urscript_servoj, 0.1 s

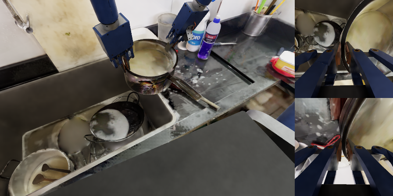R joints 25 9 -124 -74 -72 52, 449 -295 165, 32 23 -92, -21 96 17, 9. L joints -33 94 -46 67 -83 96, 403 -92 168, 20 -13 -97, 22 -96 17, 9. Torso joints 20. Base. Head -21 55. Camera 17 -23 513, 54 -21 -81, -38 -92 -1
servoj([0.4284, 0.1557, -2.1575, -1.2988, -1.2537, 0.9096]) # right
rq_move(224) # right
servoj([-0.5685, 1.6369, -0.8010, 1.1609, -1.4526, 1.6705]) # left
rq_move(224) # left
set_torso([0.020])
set_base([0.000, 0.000, 0.0000])
set_head([-0.3668, 0.9608])

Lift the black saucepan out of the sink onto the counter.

rq_move(255) # right
rq_move(255) # left
set_base([0.001, -0.010, -0.0189])
set_head([-0.3655, 0.9599])
